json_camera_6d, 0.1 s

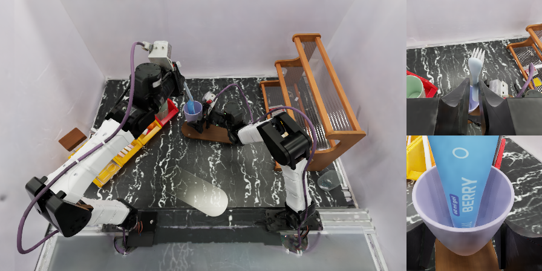R -44 -84 909, -91 -31 26, 40 -79 46, 71. L -72 -187 673, 31 -72 62, 93 12 -33, 7. Camera 849, -2 -51 -86
{"right": {"position": [-0.044, -0.084, 0.909], "rotation": [-0.067, -0.529, -0.846, 0.399, -0.791, 0.463], "gripper": 0.071}, "left": {"position": [-0.072, -0.187, 0.673], "rotation": [-0.167, -0.686, -0.709, 0.935, 0.118, -0.335], "gripper": 0.007}}

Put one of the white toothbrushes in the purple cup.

{"right": {"position": [-0.044, -0.084, 0.909], "rotation": [-0.068, -0.530, -0.845, 0.399, -0.791, 0.464], "gripper": 0.030}, "left": {"position": [-0.065, -0.194, 0.677], "rotation": [-0.169, -0.675, -0.718, 0.926, 0.142, -0.351], "gripper": 0.000}}
